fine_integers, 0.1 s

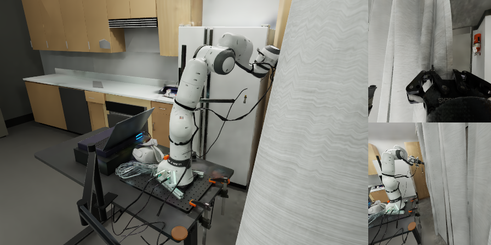R 511 470 513, 83 -35 -44, 32 94 -14, 46. Camera 557 -842 750, -50 78 -37, 84 54 0
51067,47037,51258,2492,20260,-3475,4566

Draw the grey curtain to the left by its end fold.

51010,46985,51336,2521,20240,-3474,591
